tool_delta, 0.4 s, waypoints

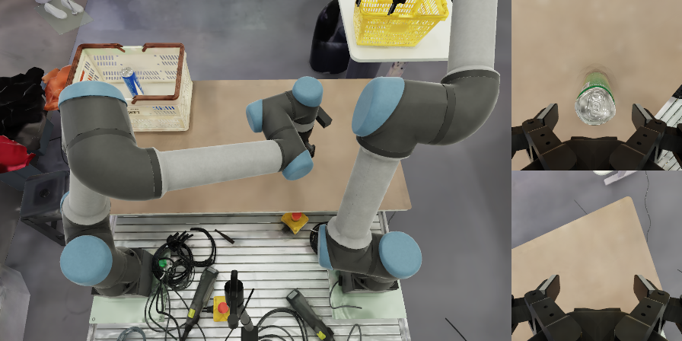R 354 622 833, -1 100 -1, 92 0 -38, 85. L 134 893 509, 0 100 0, 56 0 -83, 85. Camera 1045, 1 90 43, 100 -1 0

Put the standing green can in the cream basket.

R500500500500500500501 L500500542499500500501
